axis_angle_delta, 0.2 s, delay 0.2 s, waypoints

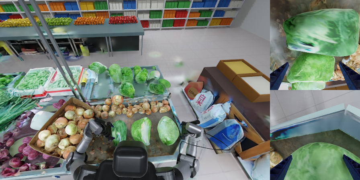R 455 -512 141, 35 -3 -94, -92 17 -35, 103. L 391 171 212, 22 -33 -92, 96 23 14, 103. Camera -65 -49 1292, 69 2 -72, 2 -100 0

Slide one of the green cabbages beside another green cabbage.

right position: 0.0 0.5 -5.5; rotation: -0.30 -0.10 0.95 0.6
left position: 0.0 0.0 -0.1; rotation: 0.83 -0.21 0.52 0.1
